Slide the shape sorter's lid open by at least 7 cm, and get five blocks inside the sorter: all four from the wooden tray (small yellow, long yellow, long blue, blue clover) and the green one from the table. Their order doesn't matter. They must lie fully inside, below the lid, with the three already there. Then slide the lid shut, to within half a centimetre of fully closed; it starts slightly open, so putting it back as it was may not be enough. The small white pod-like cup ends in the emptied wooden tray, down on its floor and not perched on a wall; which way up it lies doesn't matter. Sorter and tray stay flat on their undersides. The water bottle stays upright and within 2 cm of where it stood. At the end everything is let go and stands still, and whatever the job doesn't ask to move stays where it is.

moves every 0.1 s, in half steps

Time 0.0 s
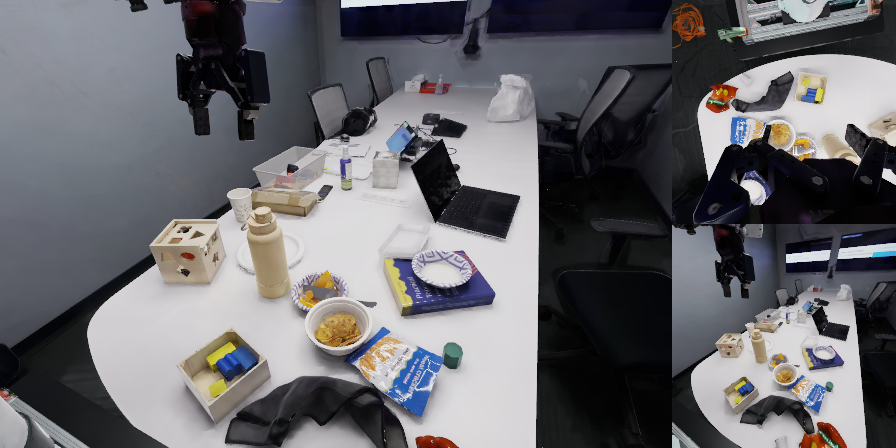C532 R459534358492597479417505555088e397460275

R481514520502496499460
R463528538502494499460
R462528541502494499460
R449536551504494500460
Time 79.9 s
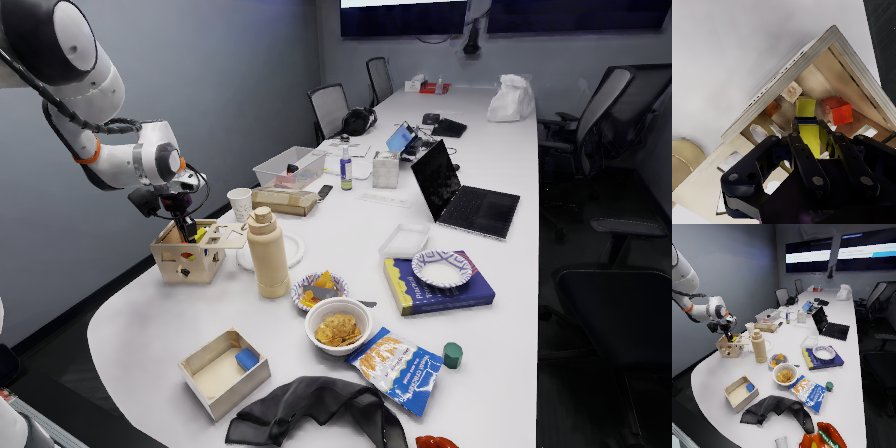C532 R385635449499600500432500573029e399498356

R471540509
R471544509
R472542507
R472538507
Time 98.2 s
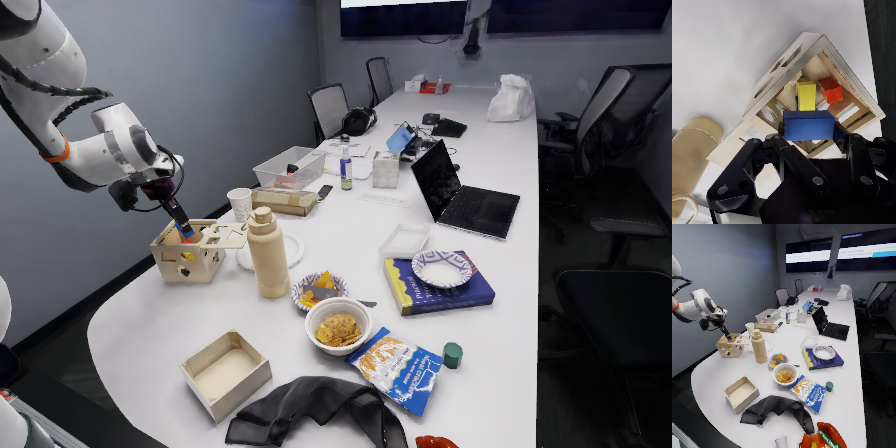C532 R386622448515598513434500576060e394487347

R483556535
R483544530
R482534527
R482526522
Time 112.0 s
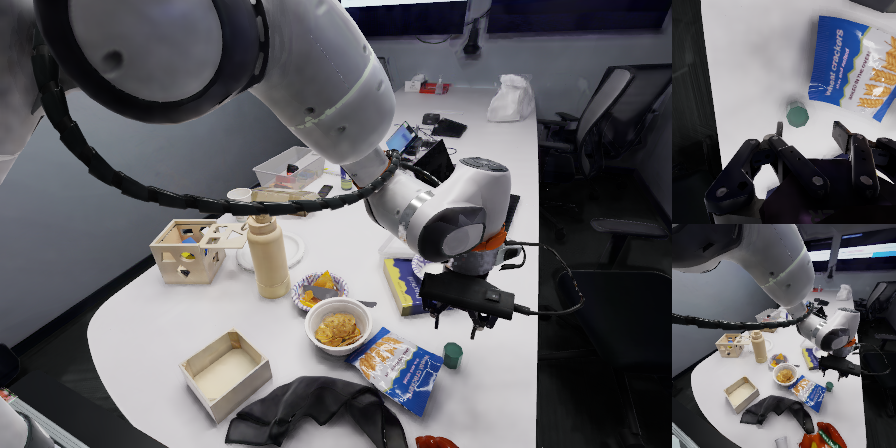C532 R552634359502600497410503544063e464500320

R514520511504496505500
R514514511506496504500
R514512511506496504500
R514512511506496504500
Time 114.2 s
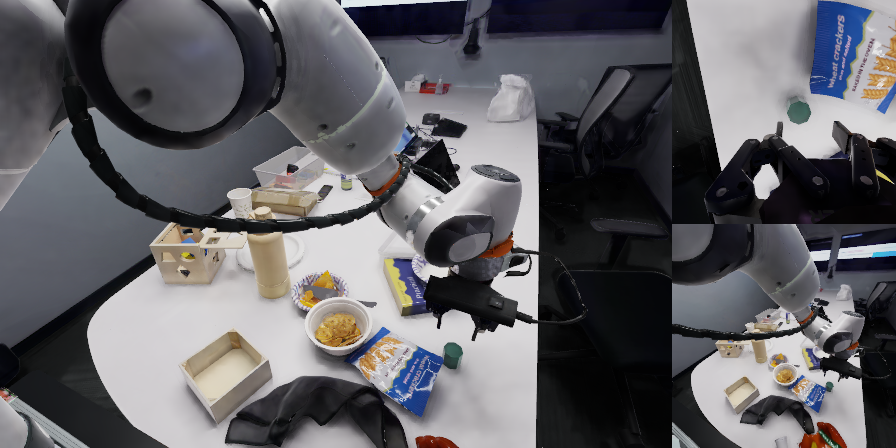C532 R554637361499600501413498550063e466504320

R506532499497554499500
R510538502495556498500
R512548506496552497500
R516554506496546495500
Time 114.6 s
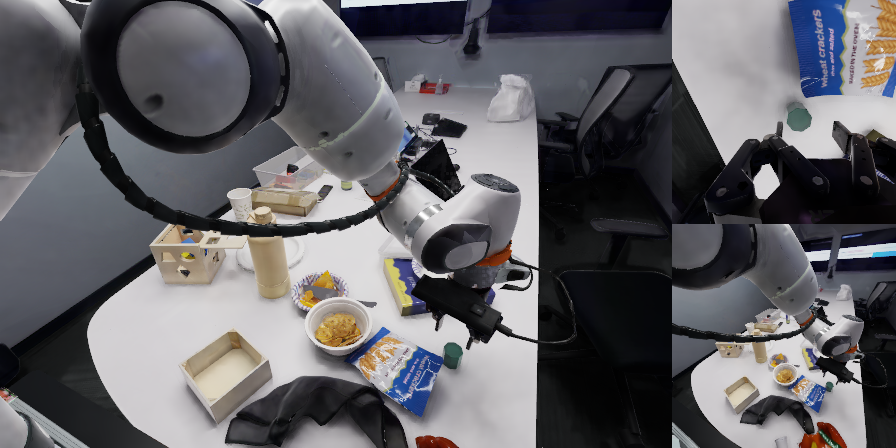C532 R553641361497600501428497570063e467506322

R519546507496534495500
R520546506497522493500
R520542506498514492500
R520540504498508492500
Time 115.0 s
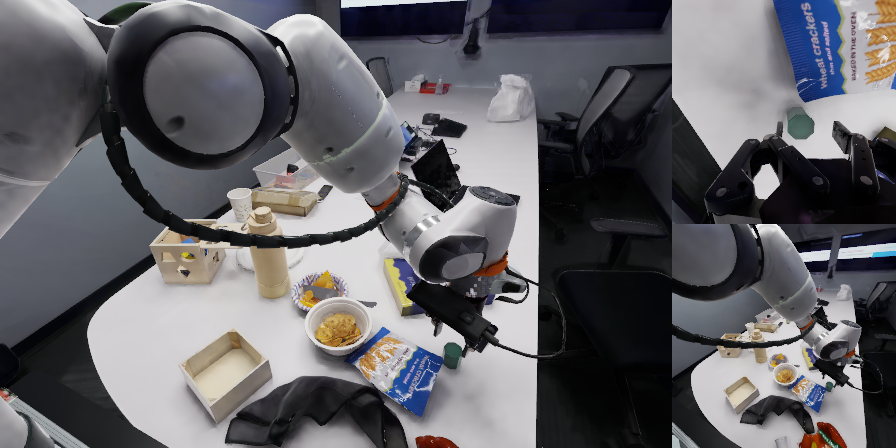C532 R552647361497600501435497576063e468510323

R520536504498506492500
R520532504497506493500
R520530504498506492500
R520530504498506492500
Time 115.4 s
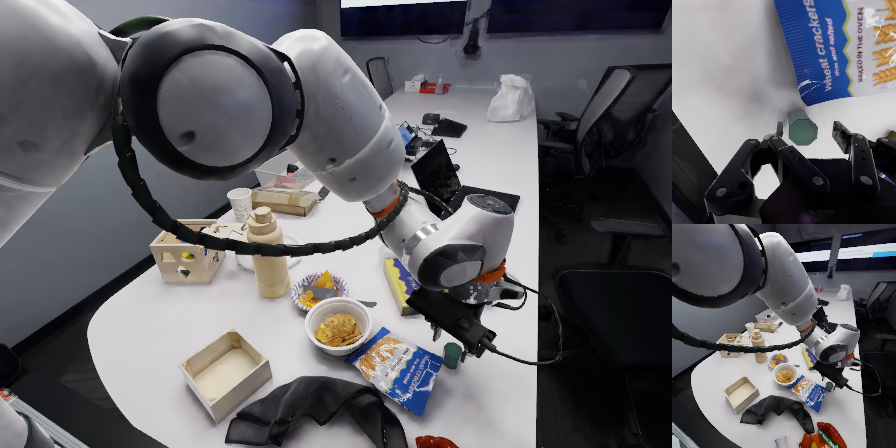C532 R552650361497600501435497576063e468512324

R518530505498506492500
R518526505498506492500
R519520507499506494500
R519514507499506494460
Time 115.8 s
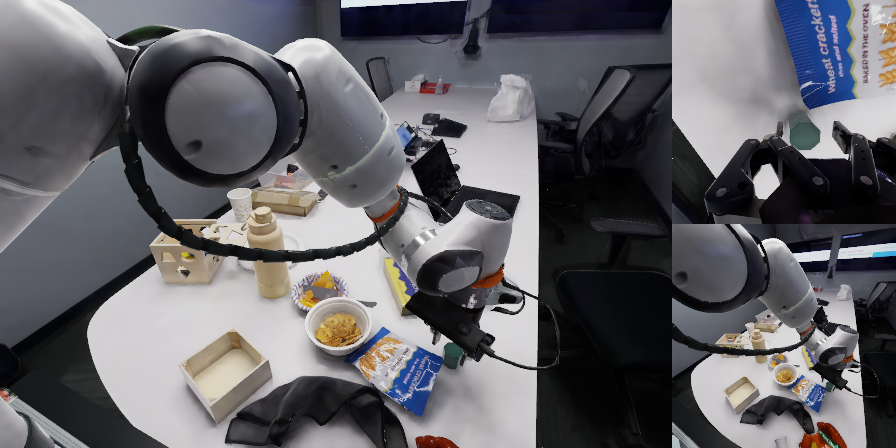C532 R552652361497600501436497577062e469513324

R519510507499504494460
R518510505497504495460
R516510506497504495460
R515512504497504495460
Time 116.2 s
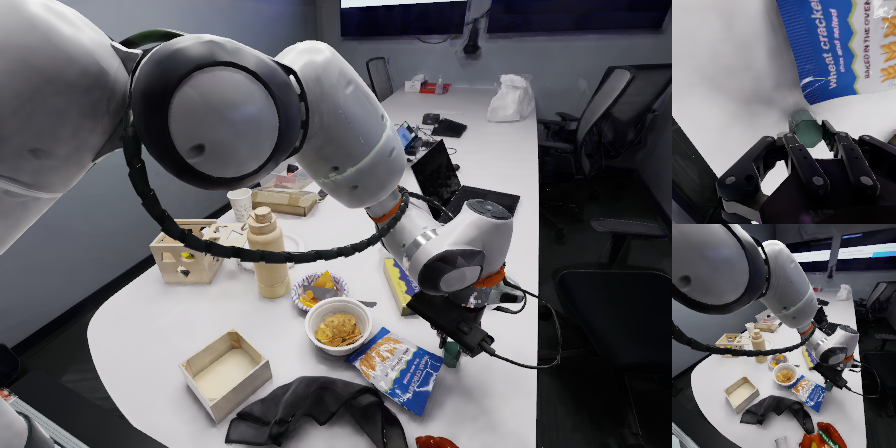C532 R554652361498600501437498577037e469514324

R510510502497502495463
R506510499498502496463
R501510497499500498463
R500510496
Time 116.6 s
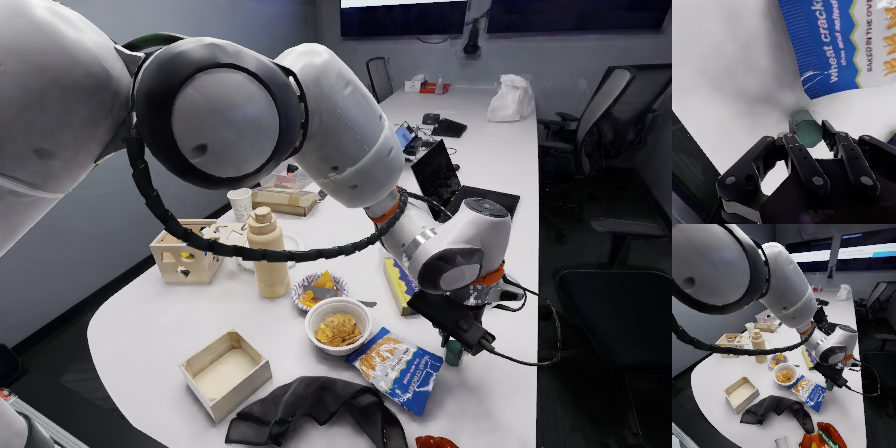C532 R555652362500600500437500578037e468514325

R500510496
R500510496
R500510496
R497510495
R497510495
R497510495
R497510495
R497510495
R497510495
R497510495
R497510495
R497510495
R497510495
R497510495
R497510495
R497510495
R491480491497500504490
R484448490495500504490
R472402491495500504490
R457356494496500506490
R454366493496498506490
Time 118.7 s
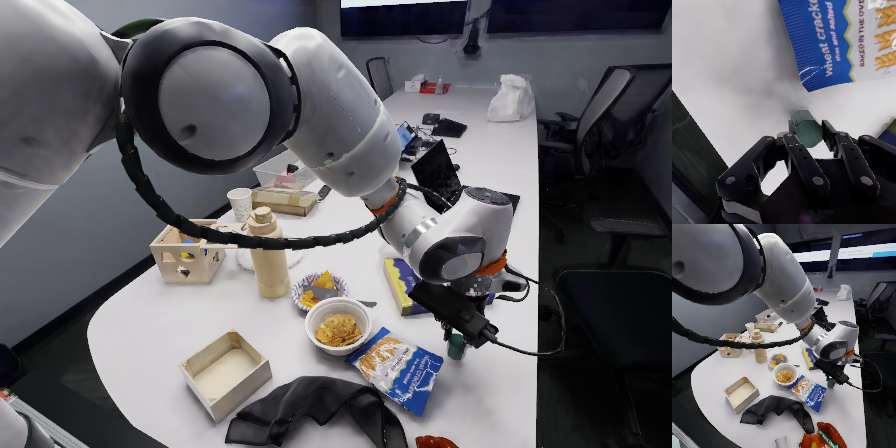C532 R556645363501600500438501578037e466510326

R420360494497498508490
R388366494497498508490
R396398488496498506490
R386416488496498506490
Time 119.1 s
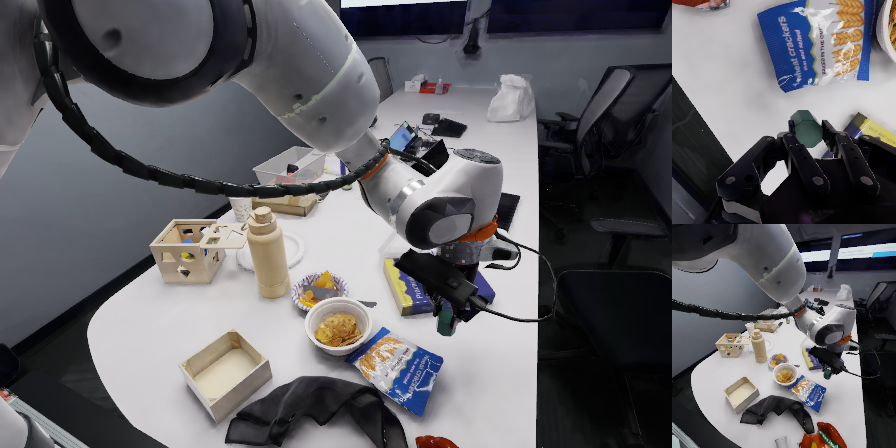C532 R548631366500600501438499578037e460498325

R382432486495498504490
R376442486495498504490
R396450488
R395452490
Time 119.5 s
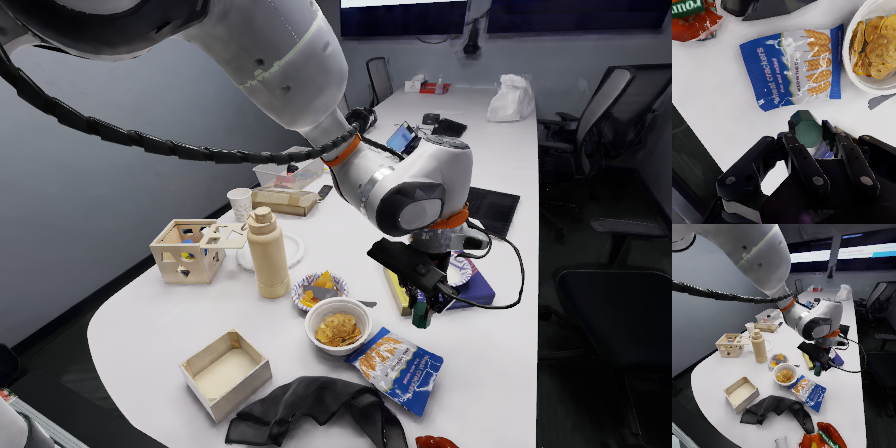C532 R535627367498600500438499579037e453489324

R394454491
R385454491
R400456490
R395456490
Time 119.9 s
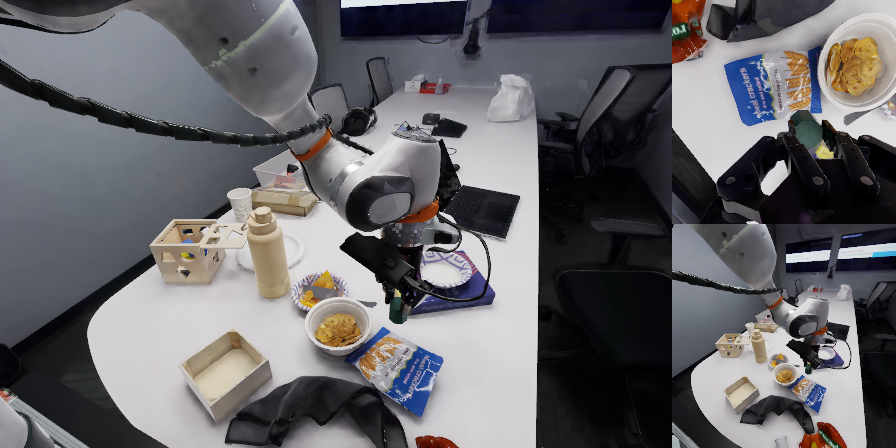C532 R523625369498600499438499579037e447483324

R394454491
R385454491
R400458490499494498490
R396456492
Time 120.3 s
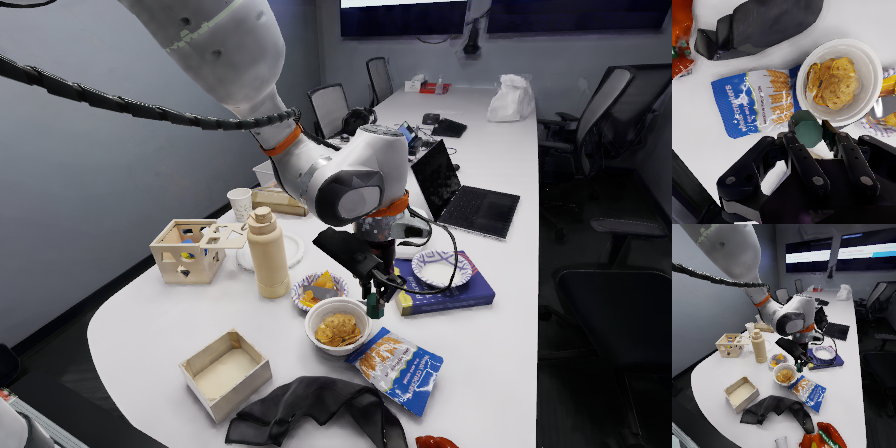C532 R511623371498600499438499578037e441478322

R392456492
R384456494
R399460493
R397458494
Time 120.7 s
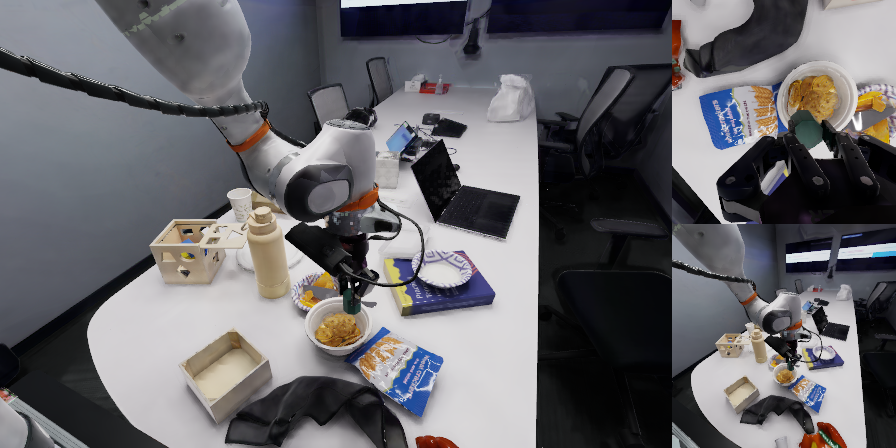C532 R499621373498600499438500578037e435474321

R395458493
R386458495
R401462492
R397460494
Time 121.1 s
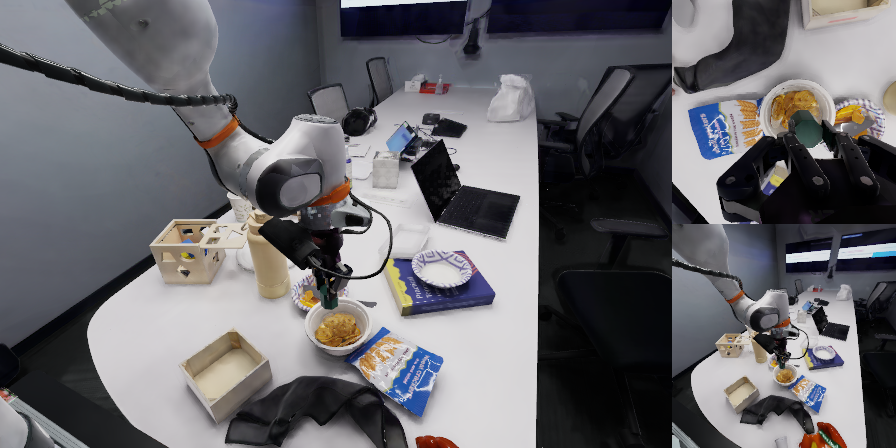C532 R488619375498600499438500578037e429471319

R395460493
R386460495
R403462491
R400462490
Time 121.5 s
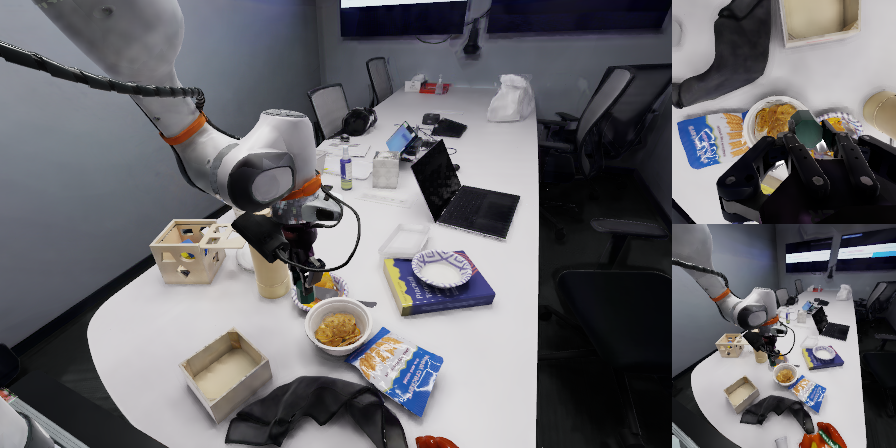C532 R475617377498600499438500578037e424468316

R399462489
R391462490
R406466490501494497490
R404466490501494497490
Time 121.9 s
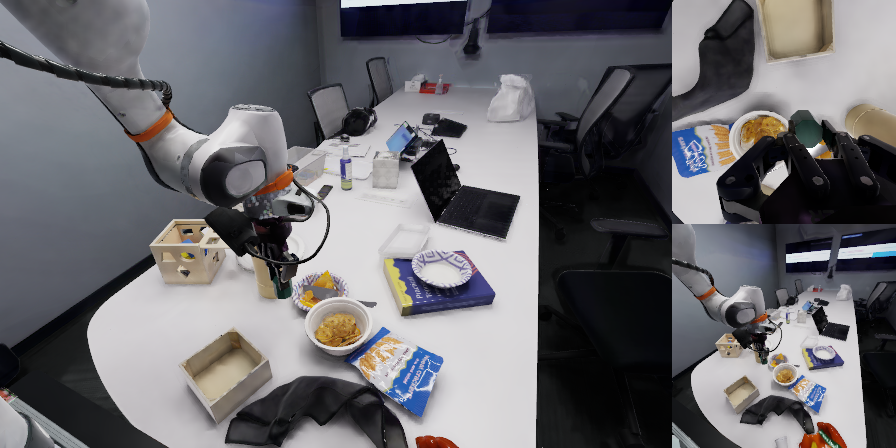C532 R463615379498600499438500578037e419465313

R404466493501494497490
R395466495
R412468493
R412468496
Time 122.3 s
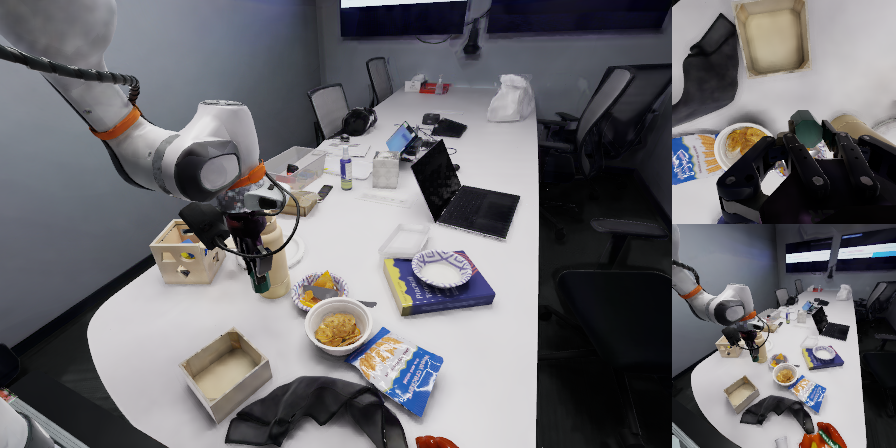C532 R451613382498600499437499578037e415464311

R411468500
R405468506
R420472501
R420472505498494496490
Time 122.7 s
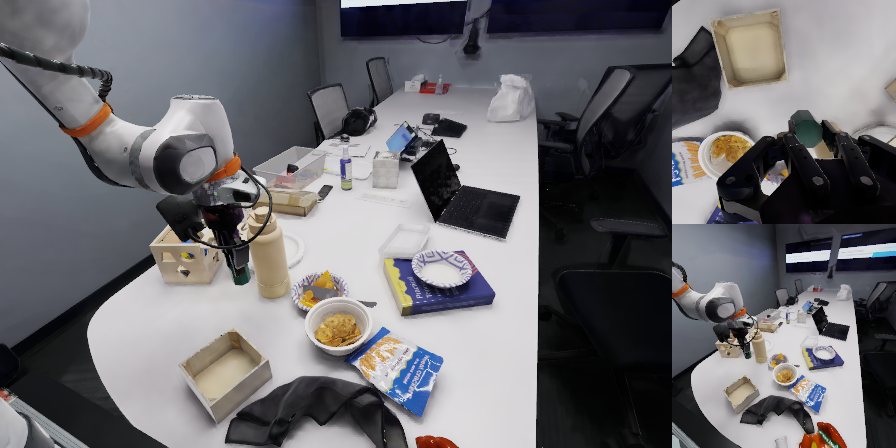C532 R439611387498600500437498578037e411463311

R422474509498494496490
R415474517498496496490
R431474513
R435474522496496497490
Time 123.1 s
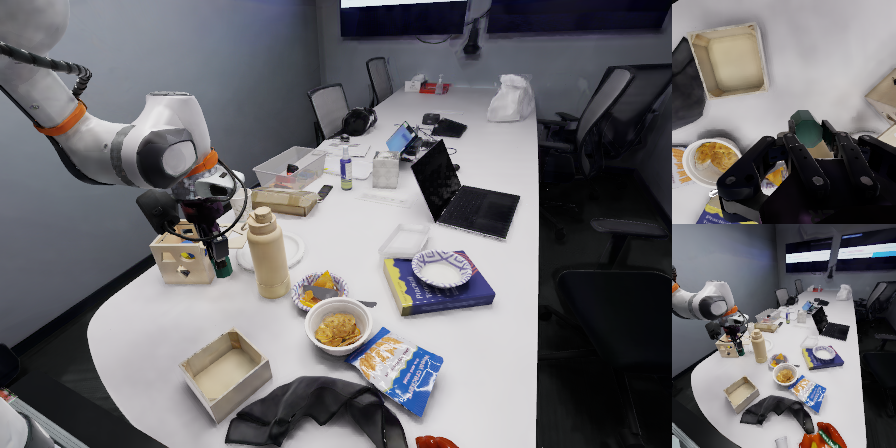C532 R428610393498600501437498578037e409463311

R437476530496494497490
R431480537495494498490
R442486528494494496490
R445490533492496497490
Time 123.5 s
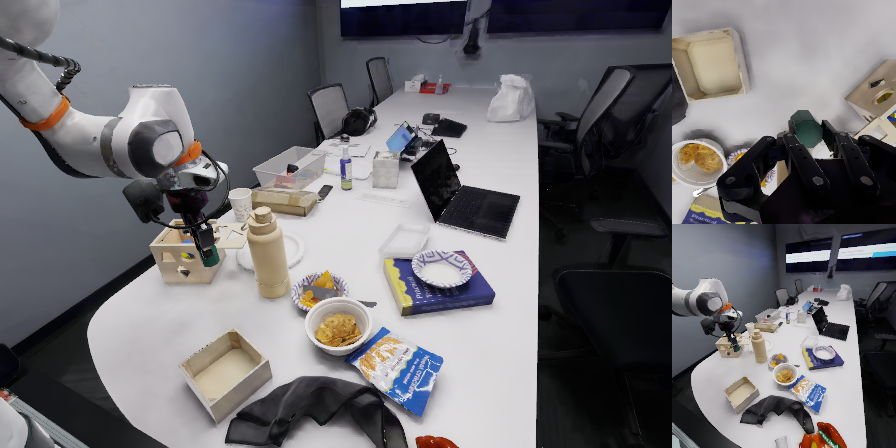C532 R419608400498600503437497577037e407464314

R448492540492496497490
R445490551492496497490
R456490541492494497490
R455492546492494497490
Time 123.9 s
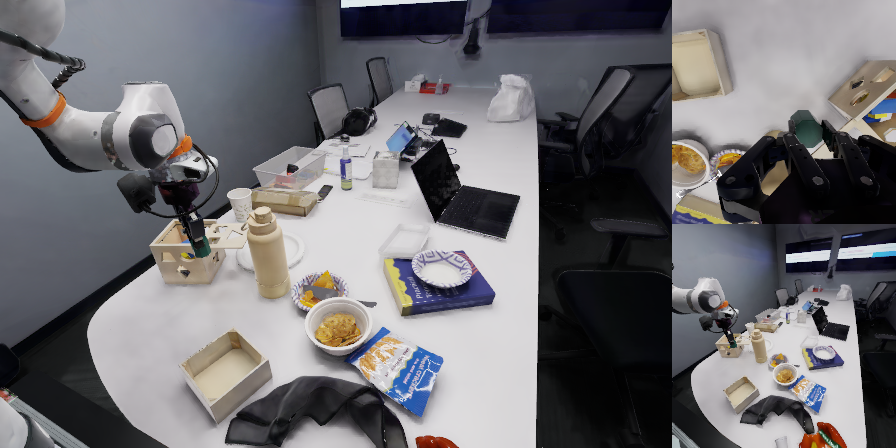C532 R411608409498600503437497577037e407466319

R458494551494494496490
R454492562494496496490
R463492547494496496490
R461492552492496497490
